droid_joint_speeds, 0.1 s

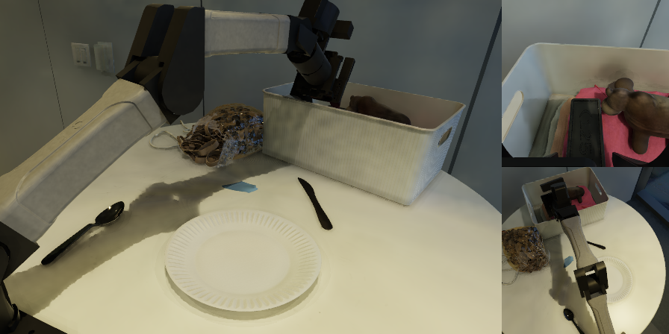R joints -20 150 148 -29 -8 -4, 645 -214 134, 84 -16 -51, -19 -98 -1, 64. Camera -132 -358 342, 84 34 -43, 39 -92 4

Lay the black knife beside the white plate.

[0.00, -0.20, -0.04, 0.03, 0.00, -0.01, 0.14]
